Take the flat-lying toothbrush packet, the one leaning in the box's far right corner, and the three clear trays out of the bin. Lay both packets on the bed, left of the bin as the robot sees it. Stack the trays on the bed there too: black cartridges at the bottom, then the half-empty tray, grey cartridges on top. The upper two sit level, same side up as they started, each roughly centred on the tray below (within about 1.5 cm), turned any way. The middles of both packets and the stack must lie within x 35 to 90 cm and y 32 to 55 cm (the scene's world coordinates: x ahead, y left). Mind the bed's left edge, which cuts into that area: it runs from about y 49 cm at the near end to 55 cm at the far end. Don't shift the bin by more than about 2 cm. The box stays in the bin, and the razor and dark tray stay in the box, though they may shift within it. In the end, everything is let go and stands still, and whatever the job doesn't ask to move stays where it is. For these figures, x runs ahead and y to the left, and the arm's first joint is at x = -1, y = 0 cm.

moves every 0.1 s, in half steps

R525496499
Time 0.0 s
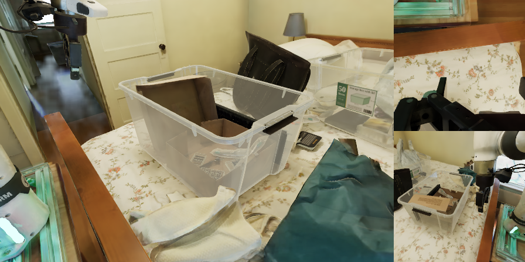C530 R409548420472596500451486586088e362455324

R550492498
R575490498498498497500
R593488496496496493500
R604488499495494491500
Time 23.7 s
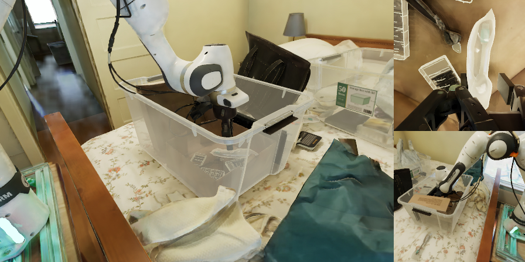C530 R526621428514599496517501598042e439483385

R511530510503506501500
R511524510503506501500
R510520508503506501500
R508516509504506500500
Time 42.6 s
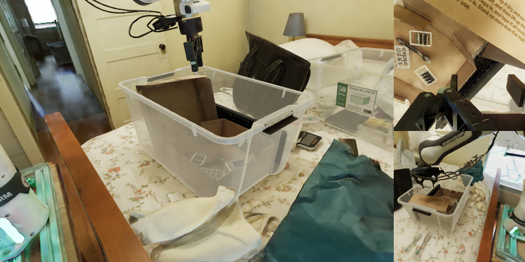C530 R500561460511599495524502597063e415462378

R551552433504472495500
R550554436504472495500
R549556437504474495500
R547558438502474496500
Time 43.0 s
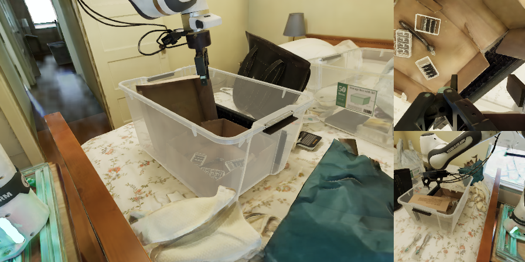C530 R507570450512599497512501599063e417461376

R545560439502474496500
R547562442502474496500
R548564444505474497500
R550568447505474497500
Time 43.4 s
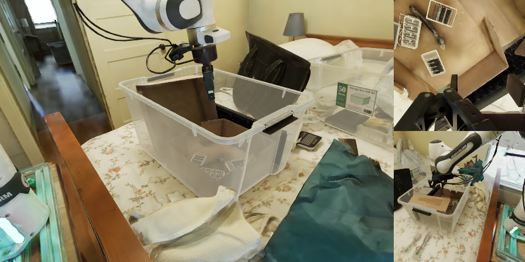C530 R511579439512599498501502600063e419461374

R551574449503476498500
R551576453503476498500
R552580458503476498500
R553582460506476499500
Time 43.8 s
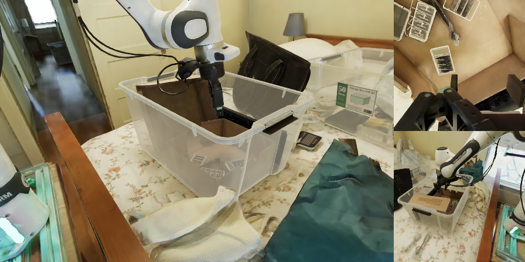C530 R516589430513599499490502599063e424464373

R553582460506476499500
R554584461506476499500
R554586461505476497500
R553588464505476497500
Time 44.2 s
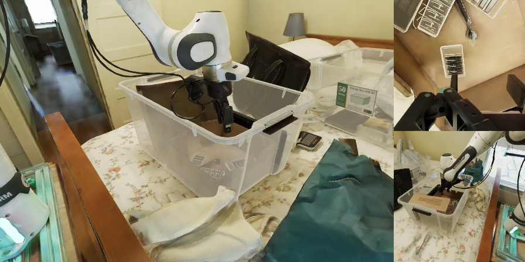C530 R521600422512599501479501598063e431468373

R552592470505480497500
R550594475505484497500
R551590479505488497500
R547570489503490498500
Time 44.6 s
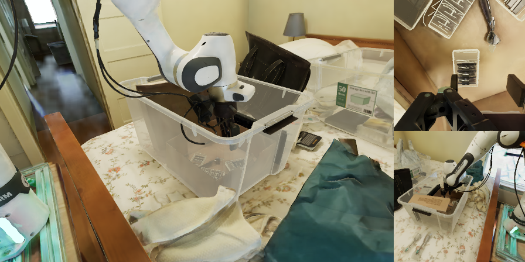C530 R523613416511599502473501596063e437473373

R546562499502494496500
R545554506504496495500
R543552510504496495500
R542548508504496495500
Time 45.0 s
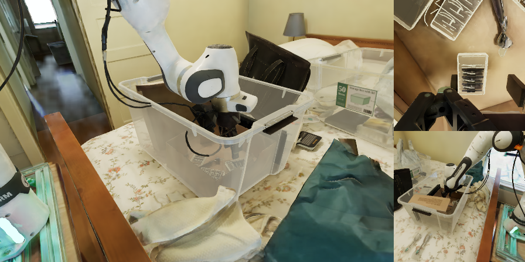C530 R525619415511599502471501596063e441477374

R541544506504498495500
R540538504504498495500
R538534505
R536532506
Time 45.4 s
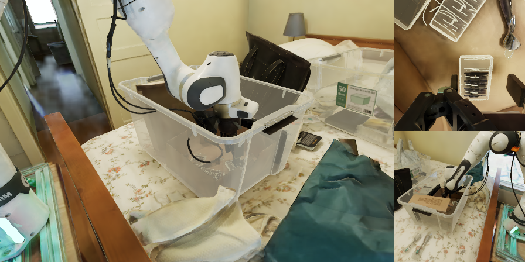C530 R526623414511599503472501596063e443480374

R536530506
R536530506
R534526506
R534520506
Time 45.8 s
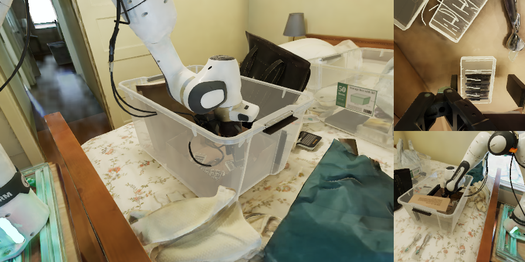C530 R527626414511599503472501596063e445482375

R532516507
R532512507
R532512507
R530512508
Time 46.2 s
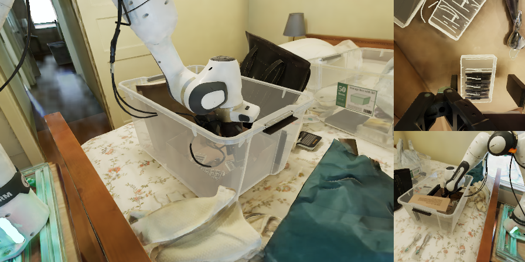C530 R527626414511599503471500596063e445482375

R526512505
R520512502
R512508500
R504502500
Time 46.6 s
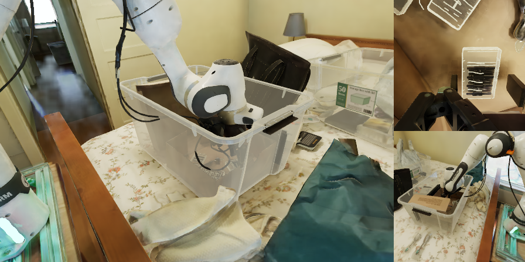C530 R531628415513599505470499596063e447485375

hold
R497494499
R497494499
R496494498
R496496498
R496496498
R495496499
R495496499
R496496498
R496496498
R495496499
R495496499
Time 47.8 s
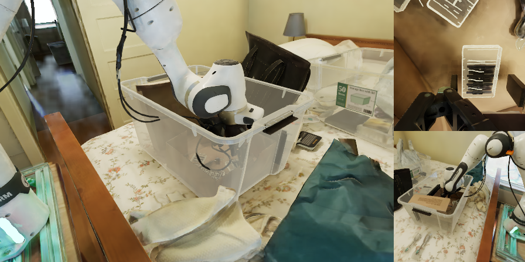C530 R531628415513599505470499596063e447485376

R495496499
R494498497
R495498496
R496500498
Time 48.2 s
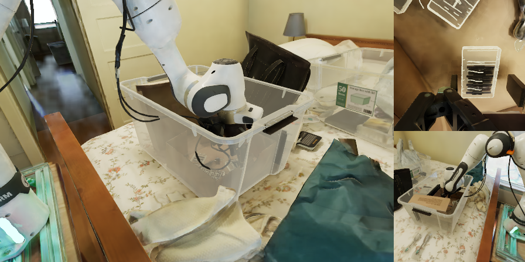C530 R531628415513599504470500595063e447485376

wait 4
R502506499
R503512498
R503514498
R503520498
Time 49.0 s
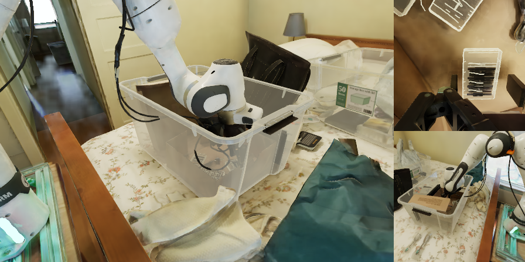C530 R530628414513599504470500595063e447484376

R503524498
R504528500
R505526501
R508524502
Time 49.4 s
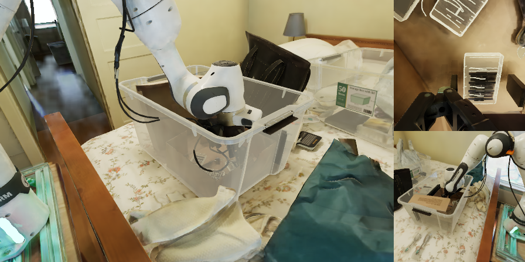C530 R529629414512599504470500595063e447485376

R509520504
R512518505
R512516505
R512516505
R512516505
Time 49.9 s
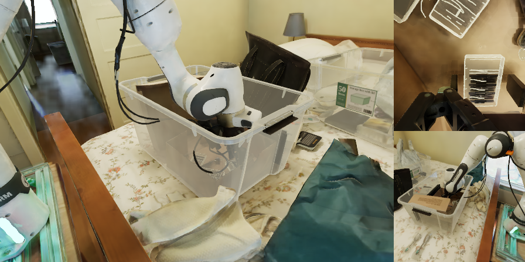C530 R529630414512599504470500595063e447486376

R512512505
R511508503
R509502504
R505498501
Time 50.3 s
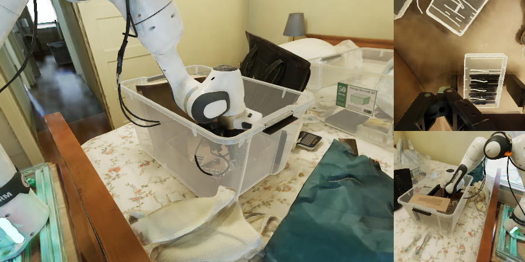C530 R531632414513599504470500595063e448487376

R503496501
hold
R496498498
R496498498
R495498499
R495498499
R496498500
R496498500
R496498500
R496498500
R496498500
R496498500
R495498499
R495498499
R496498498
R496498498
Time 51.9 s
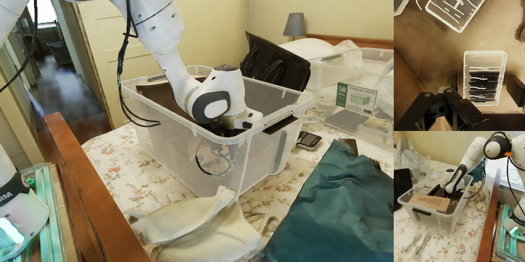C530 R531632415513599504470500596063e448487376

R496498498498498501460
R496498498498498501460
R497498499498498501460
R499498498500498500460
